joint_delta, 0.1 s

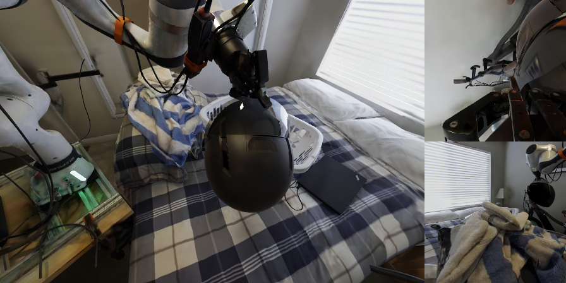R joints -34 9 -12 -101 -68 126 6, 388 -618 562, -24 -85 -47, 11 46 -88, 8. Camera 94 -728 732, 55 47 -69, 66 -75 1

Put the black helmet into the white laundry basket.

R503505515536542534423492
